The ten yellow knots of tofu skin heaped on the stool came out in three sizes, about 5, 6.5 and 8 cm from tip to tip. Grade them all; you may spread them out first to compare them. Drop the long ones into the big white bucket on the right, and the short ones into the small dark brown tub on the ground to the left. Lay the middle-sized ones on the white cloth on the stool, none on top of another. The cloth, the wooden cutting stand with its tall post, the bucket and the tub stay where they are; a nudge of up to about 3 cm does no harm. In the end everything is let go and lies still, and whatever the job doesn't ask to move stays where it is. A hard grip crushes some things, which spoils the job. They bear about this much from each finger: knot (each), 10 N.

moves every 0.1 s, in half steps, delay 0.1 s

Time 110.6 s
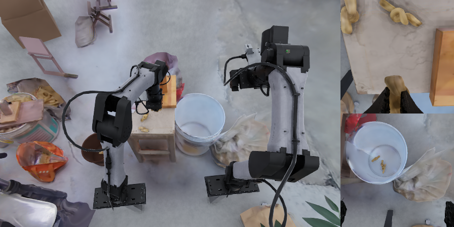C559 R563635361497589546600499509094 L480689371500600500506500600012

L500494498496510502500
L500494498496508500500
L500492498498506500500
L502492498498506500500
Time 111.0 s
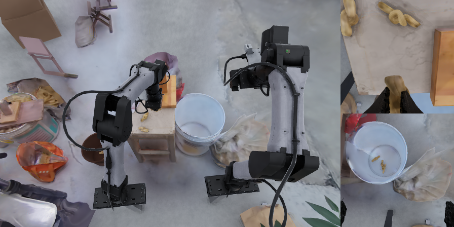C559 R563635361497589546600499509094 L479688371500600499508501600012

L502492500
L502496498
hold
hold
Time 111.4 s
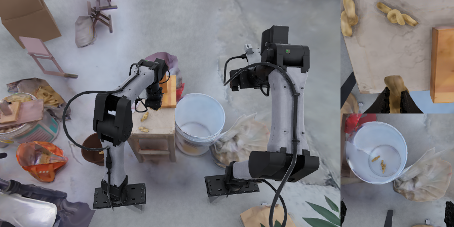C559 R563635361497589546600499509094 L479687371500600499510501599012

hold
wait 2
L482502499
L462502498
L414504494
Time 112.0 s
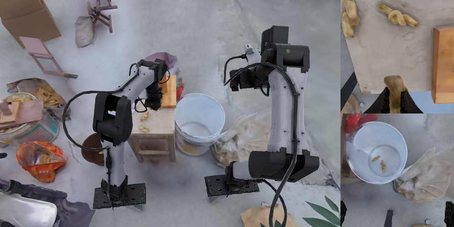C559 R563635361497589546600499509094 L479687371500600498511502599012

L373502490
L348494493506502498500
L342480501514504495500
L344482503518508495500
